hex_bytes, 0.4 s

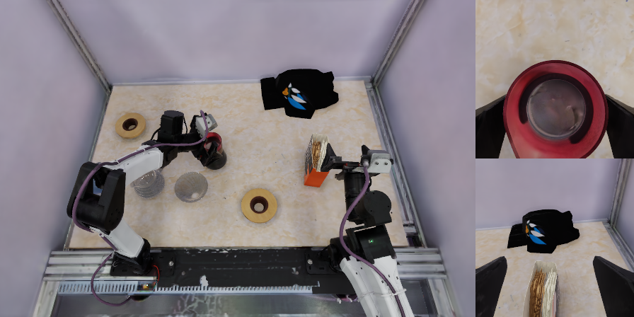R 265 670 401, 5 -19 98, 100 7 -3, 91. L -119 858 533, 75 50 43, 50 -1 -86, 91. Camera 955, -3 87 49, 100 4 0

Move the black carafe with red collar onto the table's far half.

8008008008008008000008007FD8078077FD7FA0B6
